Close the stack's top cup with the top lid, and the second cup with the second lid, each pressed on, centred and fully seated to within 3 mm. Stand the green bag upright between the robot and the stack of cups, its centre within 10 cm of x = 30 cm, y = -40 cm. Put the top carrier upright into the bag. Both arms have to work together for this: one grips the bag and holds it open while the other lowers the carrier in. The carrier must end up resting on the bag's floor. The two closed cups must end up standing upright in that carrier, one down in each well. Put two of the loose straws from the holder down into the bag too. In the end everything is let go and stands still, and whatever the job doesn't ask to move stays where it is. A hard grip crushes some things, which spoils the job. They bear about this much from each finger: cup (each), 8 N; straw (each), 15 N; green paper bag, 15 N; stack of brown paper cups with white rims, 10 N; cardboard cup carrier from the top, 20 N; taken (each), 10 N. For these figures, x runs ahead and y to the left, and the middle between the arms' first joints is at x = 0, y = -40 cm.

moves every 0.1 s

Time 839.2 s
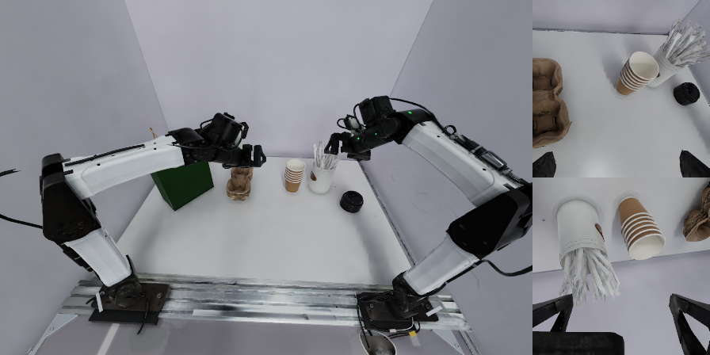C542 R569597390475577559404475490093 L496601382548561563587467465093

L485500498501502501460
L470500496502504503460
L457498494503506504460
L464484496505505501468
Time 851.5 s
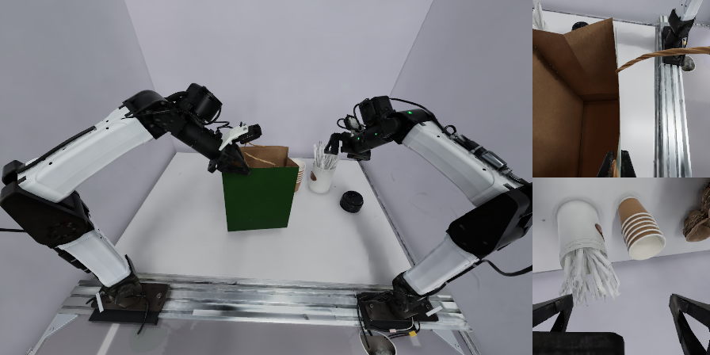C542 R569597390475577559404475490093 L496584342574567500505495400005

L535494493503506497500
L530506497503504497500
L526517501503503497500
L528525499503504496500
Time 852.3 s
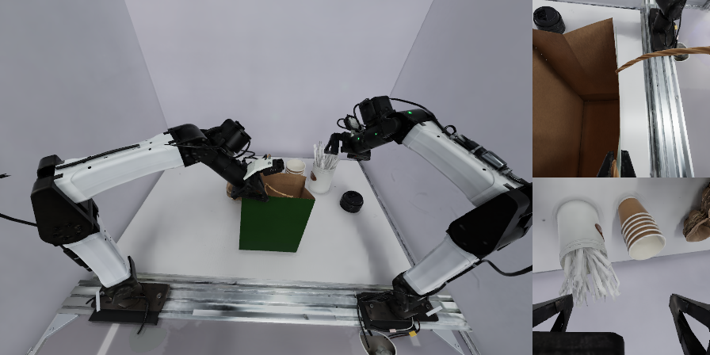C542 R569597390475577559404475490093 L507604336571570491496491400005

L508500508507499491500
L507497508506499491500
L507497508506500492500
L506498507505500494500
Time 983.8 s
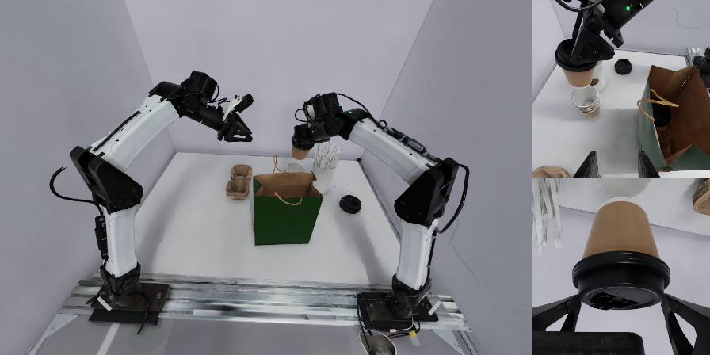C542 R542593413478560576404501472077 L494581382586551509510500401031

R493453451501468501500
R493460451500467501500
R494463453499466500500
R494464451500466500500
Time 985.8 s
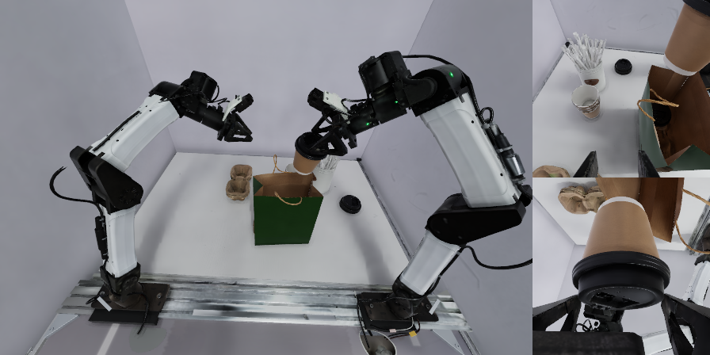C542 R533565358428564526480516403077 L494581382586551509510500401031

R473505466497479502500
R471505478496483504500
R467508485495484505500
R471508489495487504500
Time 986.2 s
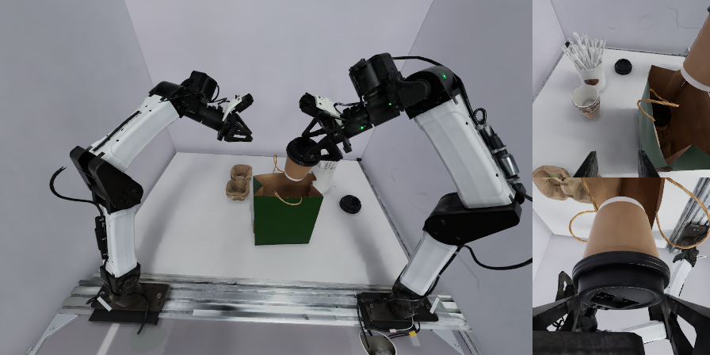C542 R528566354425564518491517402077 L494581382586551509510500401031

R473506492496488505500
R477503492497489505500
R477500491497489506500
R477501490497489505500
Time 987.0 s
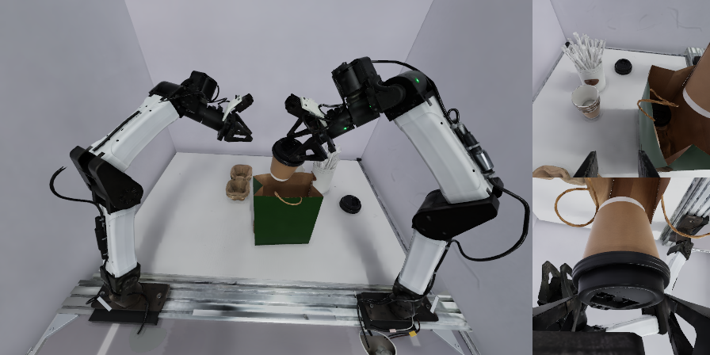C542 R519567355421560511499517401077 L494581382586551509510500401031

R484504490496491503500
R487503490496492503500
R489503490496492502500
R491503489496493502500
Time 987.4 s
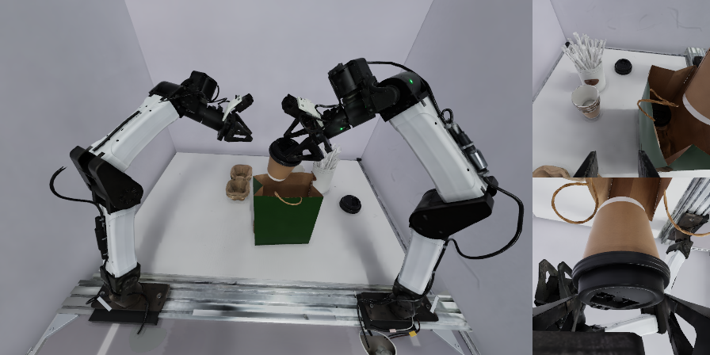C542 R517567355420559510500517401077 L494581382586551509510500401031

R492503488496493502500
R493504488495493502500
R493505489496494501500
R495505493497496501500
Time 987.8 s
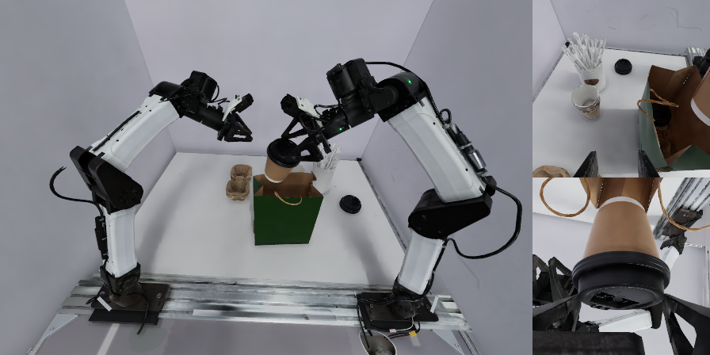C542 R515567353418558505504515401077 L494581382586551509510500401031

R497505496498498500500
R499503499
R502497499
R502495500
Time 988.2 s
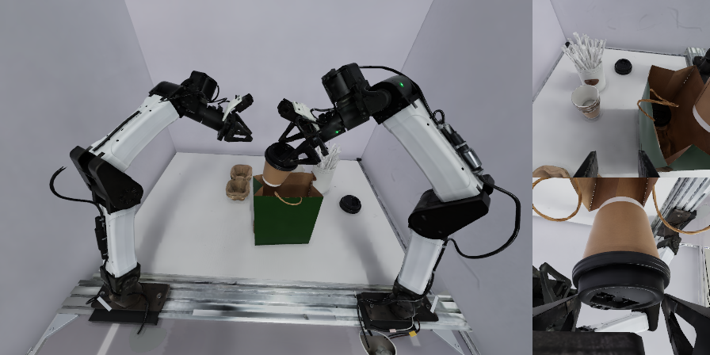C542 R514569352419558502506512401077 L494581382586551509510500401031

R502496500
R502496499
R502496500
R502496499
R502496499
R502496499
R502497500
R502497500
R502498500
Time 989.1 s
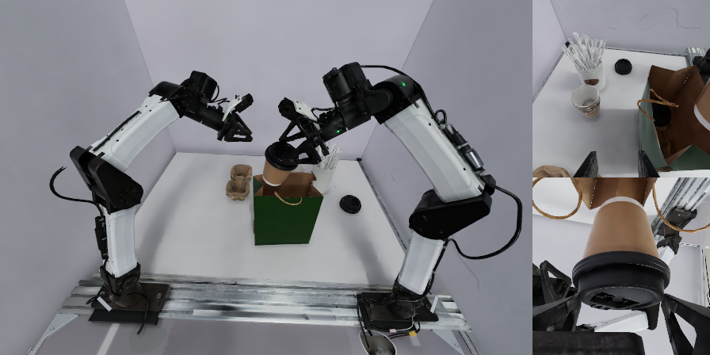C542 R515568352418558503506513401077 L494581382586551509510500401031

hold
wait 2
R500502502
R500502502
R496514503501501494500
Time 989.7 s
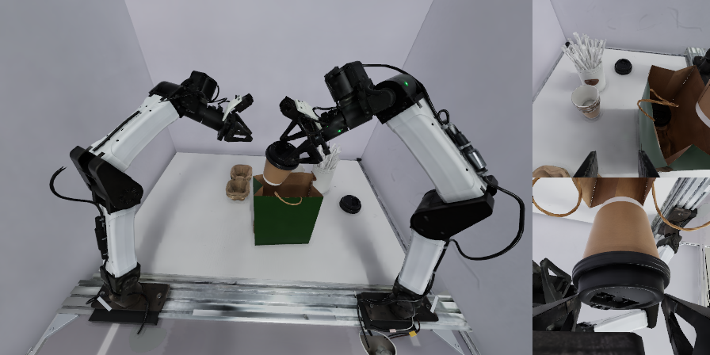C542 R515568352418557503506514401077 L494581382586551509510500401031

R493527504502502488500
R491537504503502484500
R489547505502502482500
R491551507501502483500
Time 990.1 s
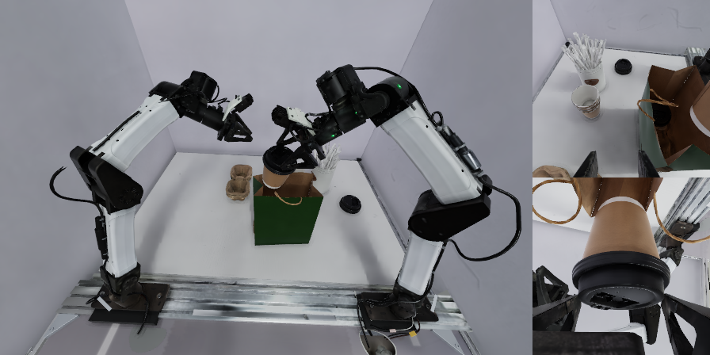C542 R513572351424564507506518402077 L494581382586551509510500401031

R494553509499503485500
R495551509499502489500
R495540507501501494500
R496529505502500497500
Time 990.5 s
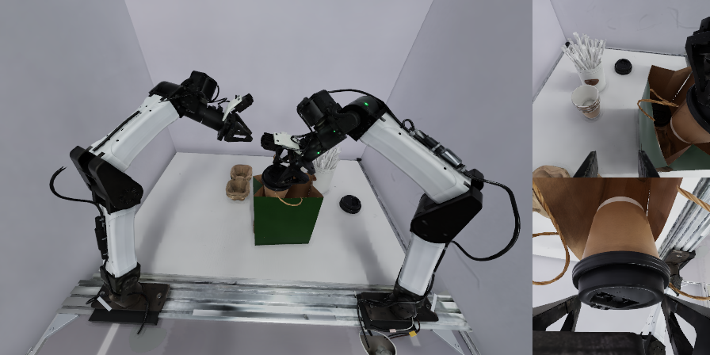C542 R512588353433574505506512401077 L494581382586551509510500401031

R495520504
R495515507499499500500
R496516510495499499500
R497513509495499499500
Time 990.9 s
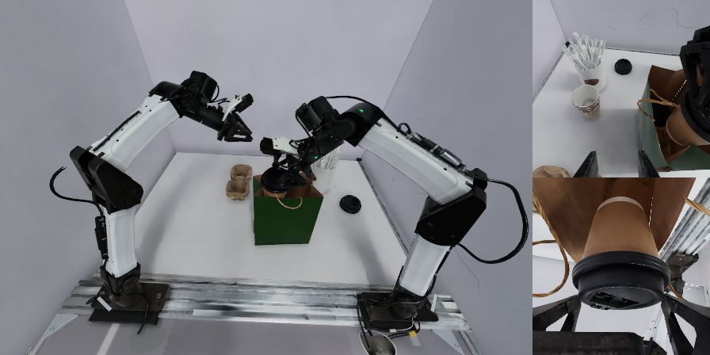C542 R511591354433574506506514401077 L494581382586551509510500401031

R496515510492499499500
R498517510491499498500
R498516509490498498500
R499515506491498498500
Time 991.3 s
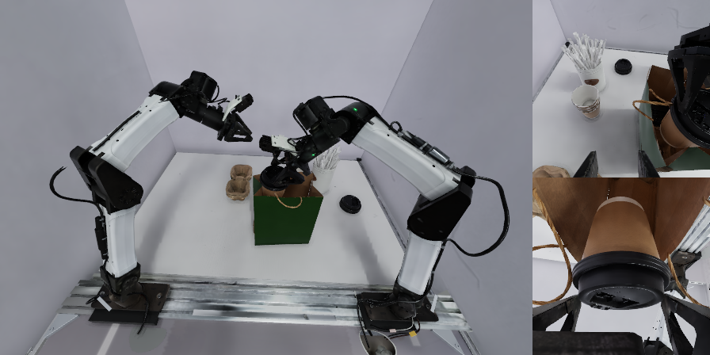C542 R510593358432573504505510401077 L494581382586551509510500401031

R502515504491498498500
R503514503491498498500
R504513504490498498500
R503513504491498497500
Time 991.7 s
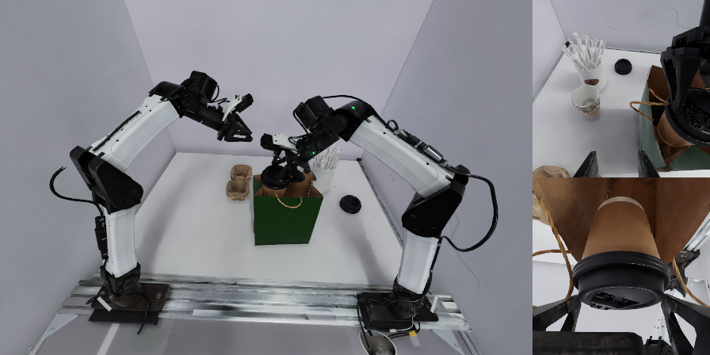C542 R511593359432573502505507400077 L494581382586551509510500401031

R502514502492498497500
R501514499493498497500
R501513497494498498500
R501512498494498498500
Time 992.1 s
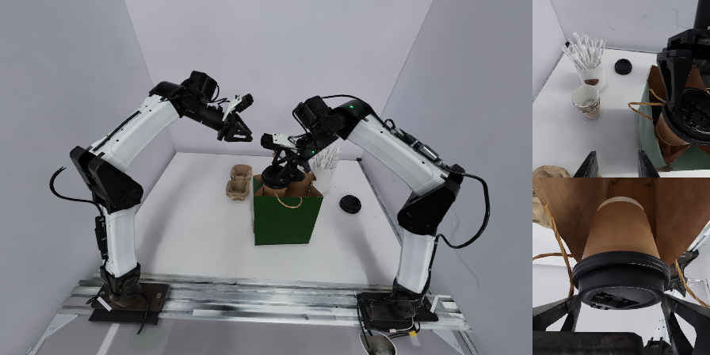C542 R511594360432574500505505400077 L494581382586551509510500401031

R500512498494498498500
R500512499494498498500
R500510499496499498500
R500504499
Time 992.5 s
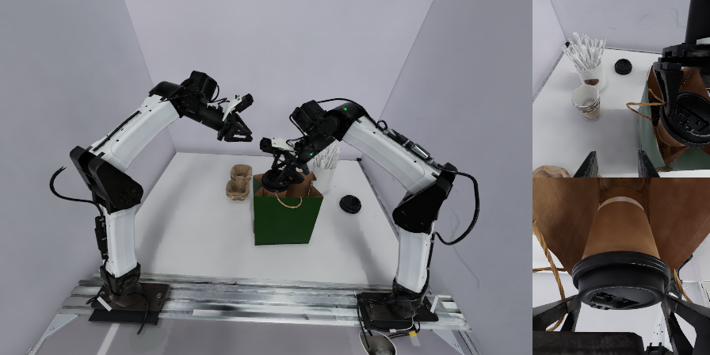C542 R511598360434575495506500400077 L494581382586551509510500401031

R501498499
R501496499
R501496499
R501496500
R500496500
R500496500
R500496500
R501497500
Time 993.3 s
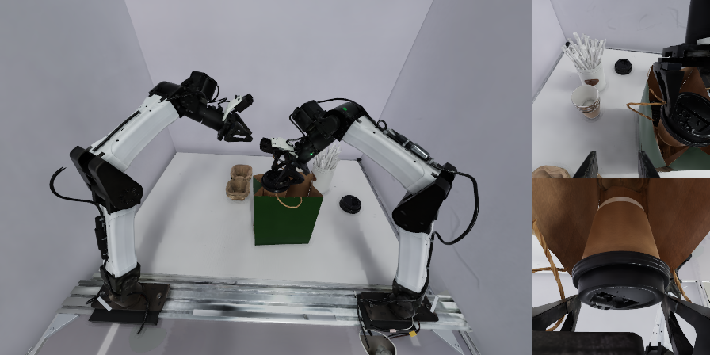C542 R511598360434575495507499400077 L494581382586551509510500401031

R501498500
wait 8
R500506500
R500513500
R497520503501500501500
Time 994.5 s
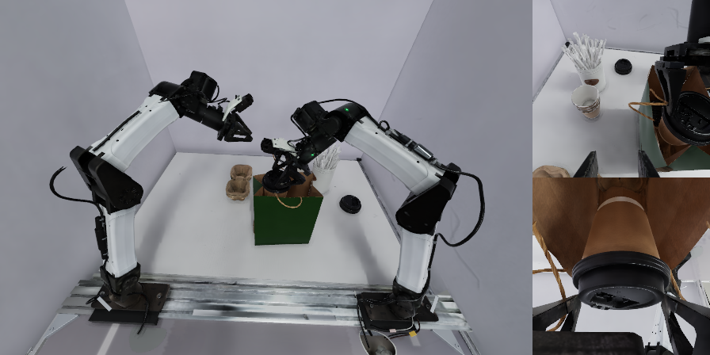C542 R512598359434575495507499400077 L494581382586551509510500401031

R493523507502501502500
R485526510505501504500
R478528511506502506500
R477533508505501506500
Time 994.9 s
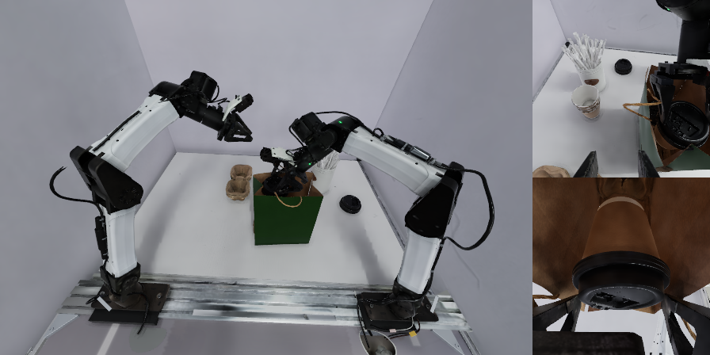C542 R511606360433574496506501400077 L494581382586551509510500401031

R477536506504502506500
R479540502503501504500
R482540501502501504500
R485530502502501503500
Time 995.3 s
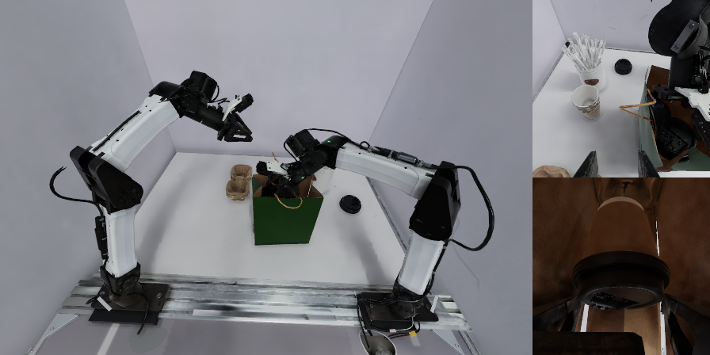C542 R508619360431573497507502400077 L494581382586551509510500401031

R489525501501501502500
R492520498500501501500
R495523495498501499500
R497523493497501497500
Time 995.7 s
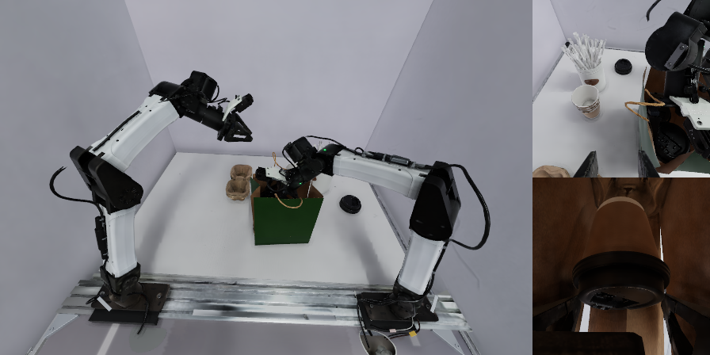C542 R507624360431572497506502400077 L494581382586551509510500401031

R497520493497501497500
R497519494498501498500
R497520493497501497500
R498521493497501497500
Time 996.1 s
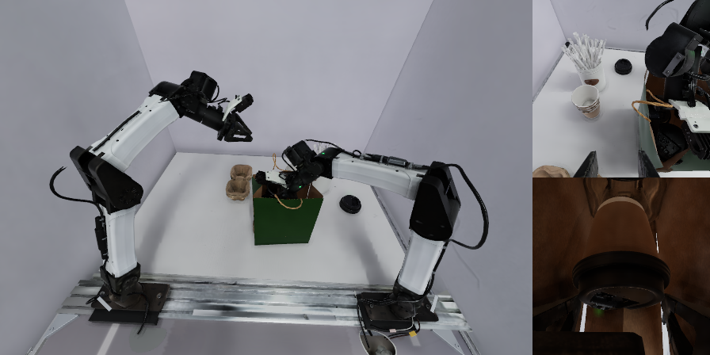C542 R507626359431573496506501400077 L494581382586551509510500401031

R497519494497500497500
R498519494497500497500
R497517494498500497500
R497517494498500497500
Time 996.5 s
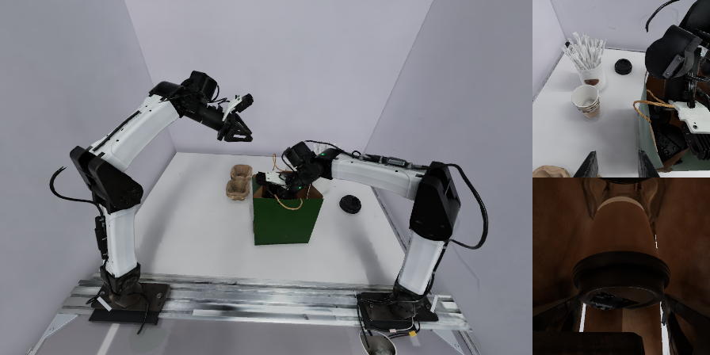C542 R507627359432573496506500400077 L494581382586551509510500401031

R497517494498500497500
R497516495498501497500
R498516495498501497500
R498514496498501498500
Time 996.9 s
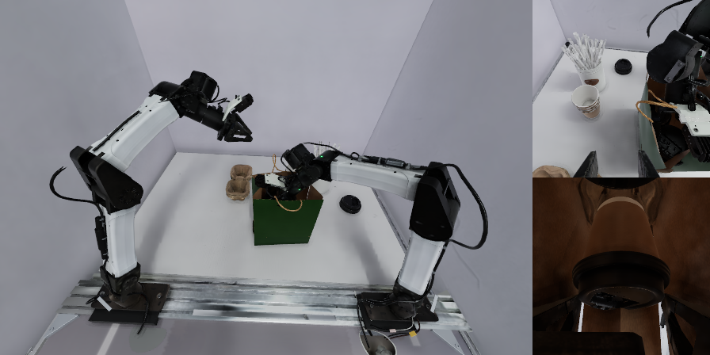C542 R507629358432573495507500400077 L494581382586551509510500401031

R498510498
R499507501
R499505502
R500505501
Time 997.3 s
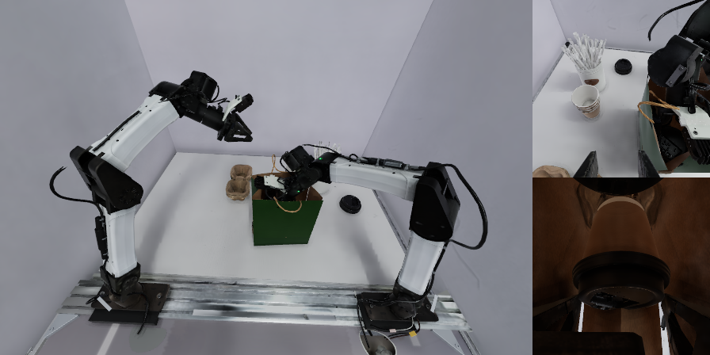C542 R507630357432574495506499400077 L494581382586551509510500401031

R500504501
R500504500
R500503500
R501502500
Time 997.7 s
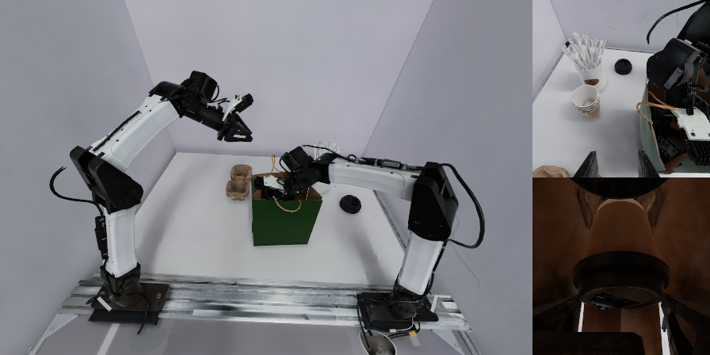C542 R507631358433574495506499400077 L494581382586551509510500401031

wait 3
R500502499499500500500
R500505499498500502500
R500509499
R499512499
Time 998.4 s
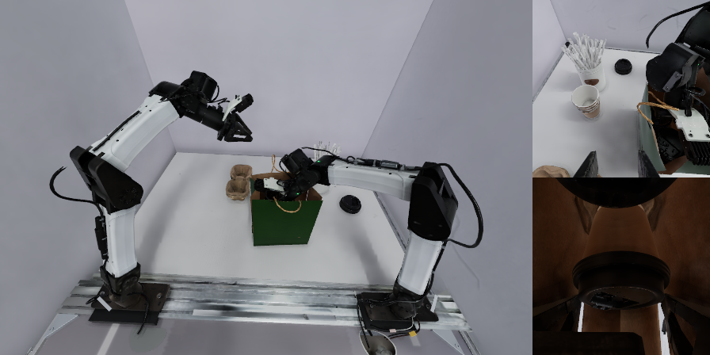C542 R507633357433574495506498400077 L494581382586551509510500401031

R498510500
R498508501
R498507500
R498507500
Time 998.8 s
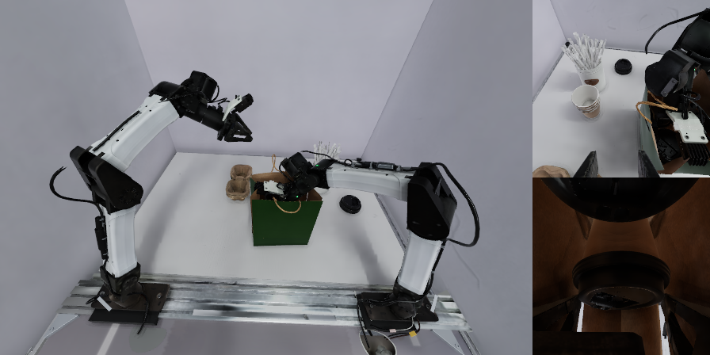C542 R507637357433574495505498400077 L494581382586551509510500401031

R499507500
R499507499
R499505499
R499503499
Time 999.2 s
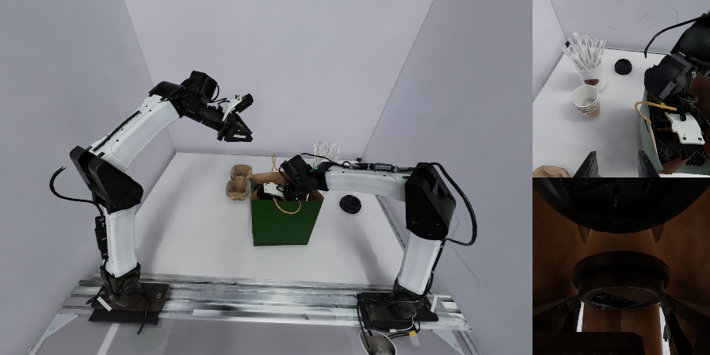C542 R507639357433574495505499400077 L494581382586551509510500401031

hold
hold
hold
hold
R499499499498499501506
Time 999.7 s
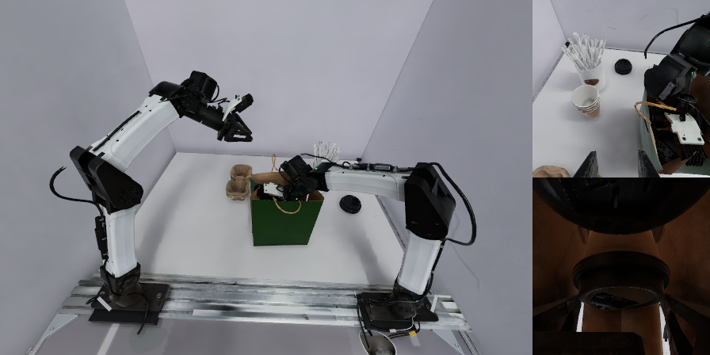C542 R507639357432573495505498400077 L494581382586551509510500401031

R499499499498499501506
R500499500498499501505
hold
R500498501
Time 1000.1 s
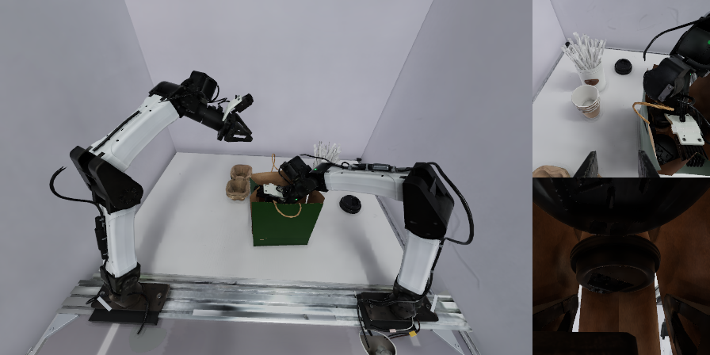C542 R506639357432573493507496400082 L494581382586551509510500401031

R500498501
R500498501
R500498501
R500497501
R500498501
R500498501
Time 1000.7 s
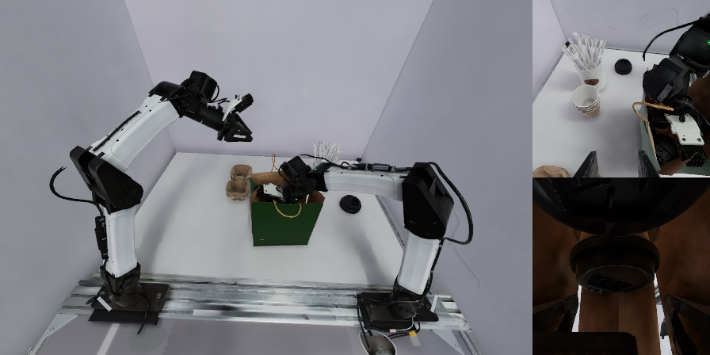C542 R506639356432573492507496400082 L494581382586551509510500401031

R500498501
R500498501
R500498501
R499498501
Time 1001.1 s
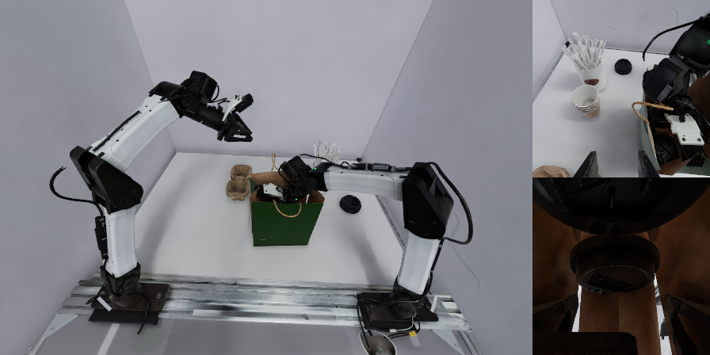C542 R506639356432573492507495400082 L494581382586551509510500401031

R499498501
R499498502
R499498501
R499498501
R499498501
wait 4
R500499501501500500460
R500499501501500500460
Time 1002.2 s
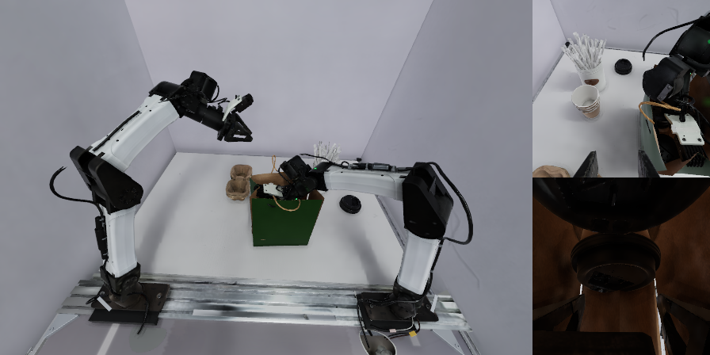C542 R506639357432573492507496400056 L494581382586551509510500401030

R500500501501500500460
R500501500501500500477
R501501500501500500482
R501501500501500500494
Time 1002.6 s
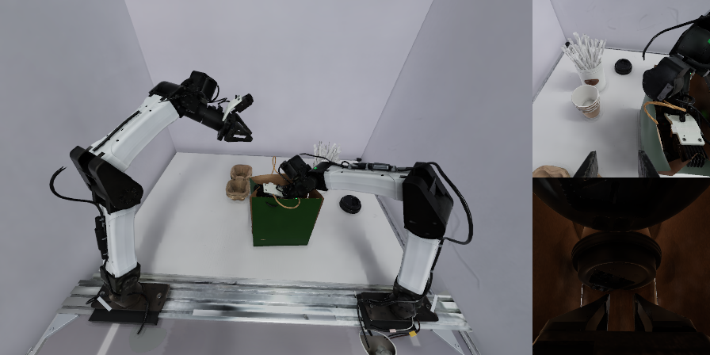C542 R506639357432573492507496400021 L494581382586551509510500401030

R502481501502501499500
R503462501503501498500
R504442500503501498500
R507430499503502498500
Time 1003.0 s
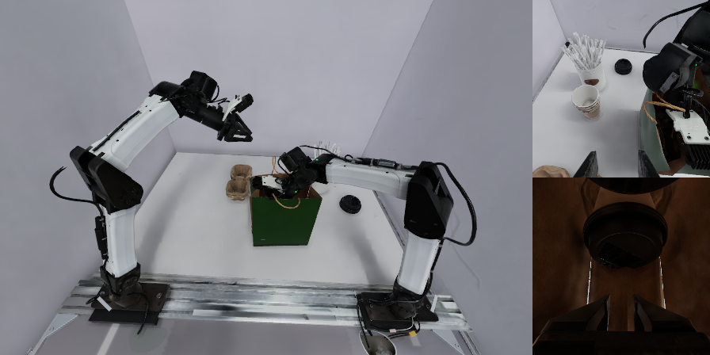C542 R505629359431572495506499400020 L494581382586551509510500401030

R513428493502501498500
R518430488
R527432486498502498500
R534435485497504499500
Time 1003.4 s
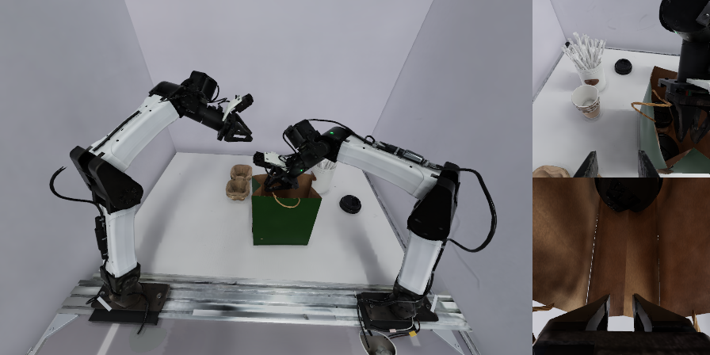C542 R506606359429571499505503400020 L494581382586551509510500401030

R549443487496509499500
R558447491495514500500
R559461494495520500500
R553472497495525500500
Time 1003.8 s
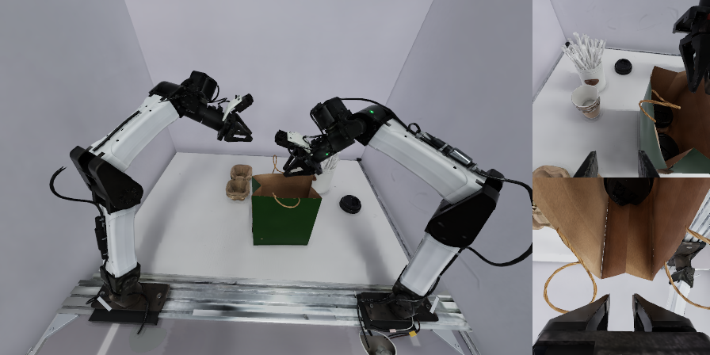C542 R521590359428569509492504400020 L494581382586551509510500401030

R545487499495528499500
R540502502494530497500
R536509509494531497500
R534508514495533498500
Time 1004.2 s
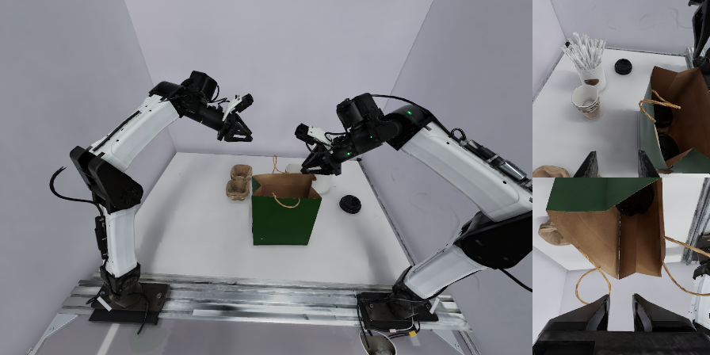C542 R533587357433570524469502405020 L494581382586551509510500401030

R534506518497534499500
R533504519499534500500
R532504521500534500500
R531505523501534500500
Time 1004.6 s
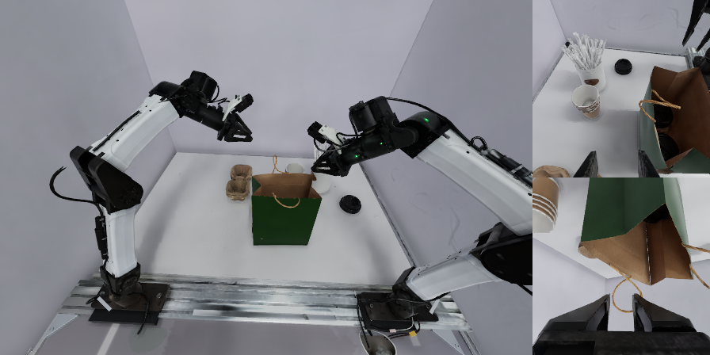C542 R541588360441571538447502415020 L494581382586551509510500401030

R529507528502534499500
R528509531503535499500
R526510536505535498500
R524511538507534498500
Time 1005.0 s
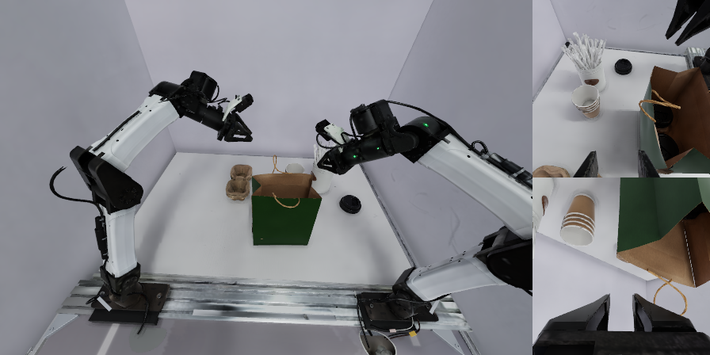C542 R549589367458571557423505436020 L494581382586551509510500401030

R519512544509534497500
R515516548510533496500
R510519553510533495500
R507523554511532494500
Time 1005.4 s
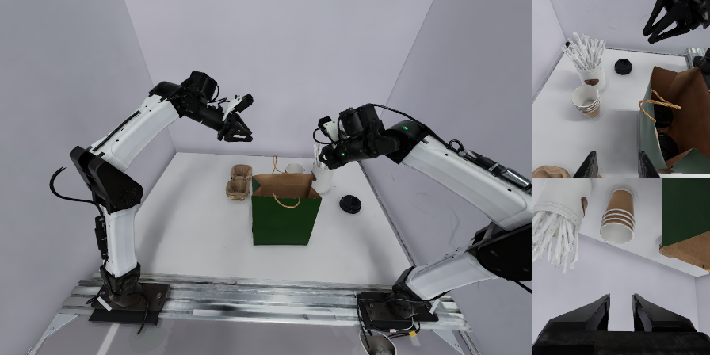C542 R552592377475567570410512457020 L494581382586551509510500401030

R506517540509525496500
R506512539511524496500
R507508539512525497500
R506506532511521497500
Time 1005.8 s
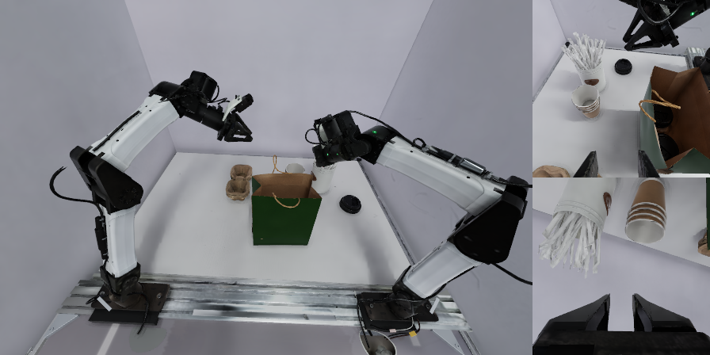C542 R553599389497563578404521479020 L494581382586551509510500401030

R504508537511523497500
R505504539513525497500
R504497532513521498500
R505500532513521498500
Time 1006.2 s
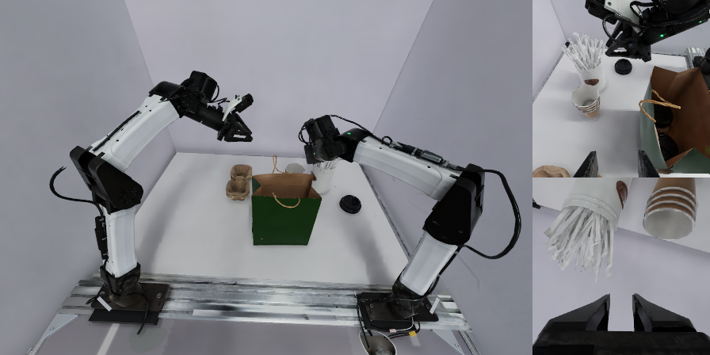C542 R553603399513558581403526497020 L494581382586551509510500401030

R507501527512520497500
R506498529512521497500
R505498522510517498500
R507500518509516498500
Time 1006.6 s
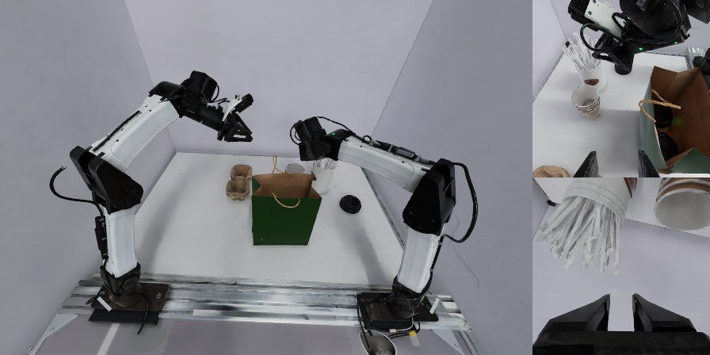C542 R552605407525552582405528511020 L494581382586551509510500401030

R509499513508514498500
R508496514508514498500
R507498513507513498500
R508501511506512497500
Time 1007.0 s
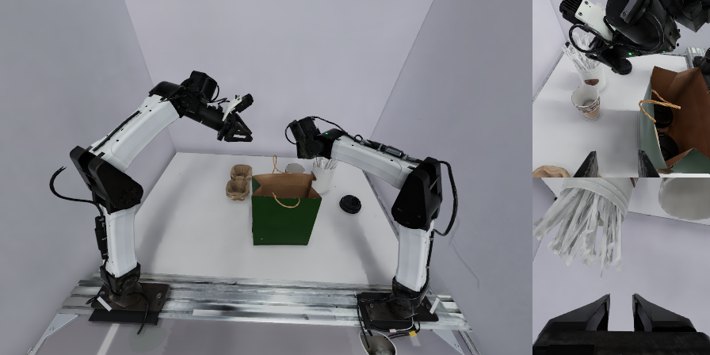C542 R552605411531547582406528520020 L494581382586551509510500401030

R510503509505511496500
R511503508504511496500
R510502508504511496500
R509501506504510497500
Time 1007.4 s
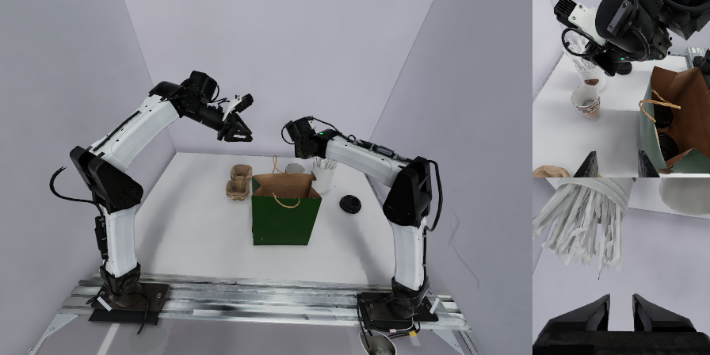C542 R551606413536545582407528525020 L494581382586551509510500401030

R509502502503508497500
R510502499502507497500
R509501499502506497500
R509501499501506497500
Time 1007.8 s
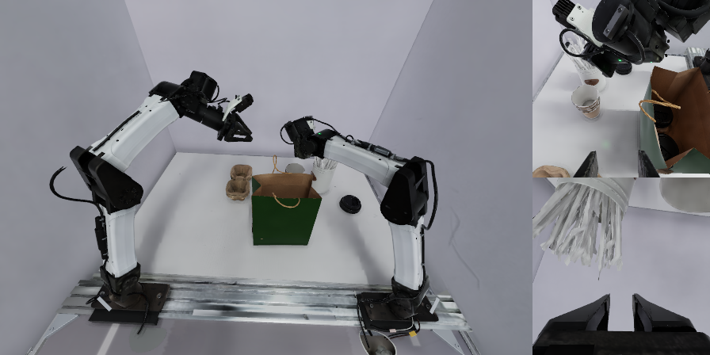C542 R552606414537544582408528527020 L494581382586551509510500401030

R509501499501506497500
R508501499501505497500
R506502499501504498500
R504501499
